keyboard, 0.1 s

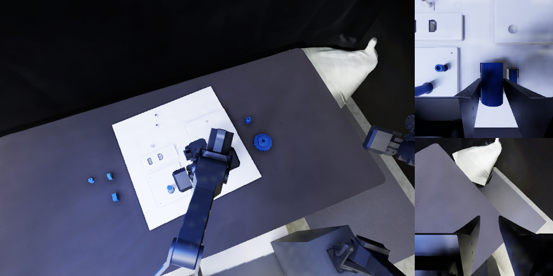R 487 611 240, 19 82 54, 94 0 -34, 28. L -12 745 211, -15 94 32, 91 0 42, 30. Camera 799, 0 92 39, 100 0 0

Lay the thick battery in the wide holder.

L> f1 x5
